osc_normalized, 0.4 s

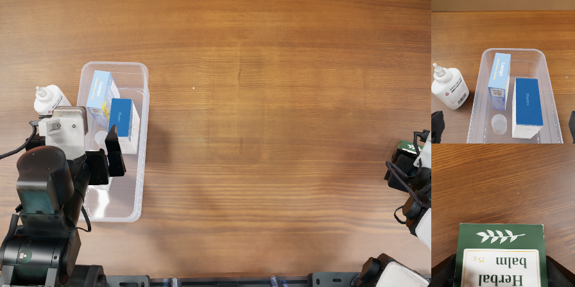R 250 -373 34, 63 -22 -75, -34 -94 -1, 63. L 257 241 206, 87 0 -50, -1 -100 -1, 95. Camera 6 38 904, 31 -2 -95, -2 -100 1

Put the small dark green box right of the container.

[0.001, 0.247, 0.092, -0.002, 0.017, 0.279, -0.22, 0.000, 0.000, 0.000, 0.000, 0.000, 0.000, -1.00]
